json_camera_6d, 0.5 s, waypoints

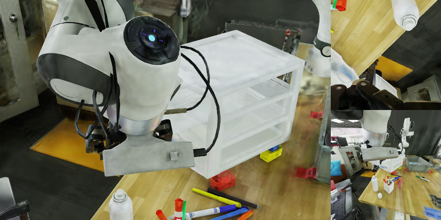R -73 83 764, -17 50 85, -97 6 -23, 83. Camera 760, 0 -85 -53
{"arm": {"position": [-0.073, 0.083, 0.764], "rotation": [0.171, 0.862, -0.477, -0.970, 0.062, -0.234], "gripper": 0.083}}

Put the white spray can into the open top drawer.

{"arm": {"position": [-0.064, 0.167, 0.775], "rotation": [0.445, 0.852, -0.276, -0.840, 0.290, -0.459], "gripper": 0.083}}
